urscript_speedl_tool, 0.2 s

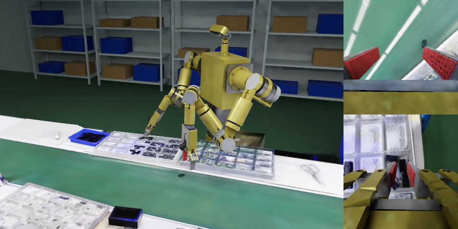R -163 825 1880, -47 87 17, 34 0 94, 23. L 82 757 1357, 0 100 1, -34 -1 94, 83. Camera 870, 0 34 94, 100 0 0

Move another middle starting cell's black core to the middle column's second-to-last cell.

speedl(in_tool([-0.018, -0.003, 0.024, 0.00, 0.00, 0.00]), a=5) # right
rq_move(186) # right
speedl(in_tool([0.000, 0.000, 0.000, 0.00, 0.00, 0.00]), a=5) # left
rq_move(0) # left
